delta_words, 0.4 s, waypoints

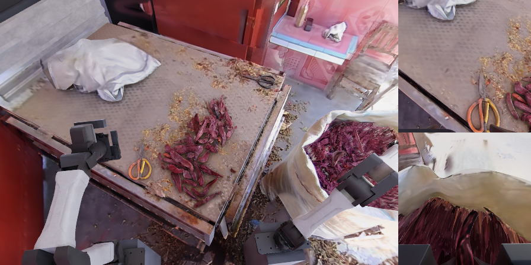R 798 843 468, 72 53 44, 51 2 -86, 23. L -357 756 429, -7 69 72, 99 -2 11, 73. Camera 971, -2 82 57, 100 3 0

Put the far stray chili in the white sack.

R left 30 down 71 near 24 tipnear 4 cw 2 tipleft 6 close 2 L right 0 tipaway 0
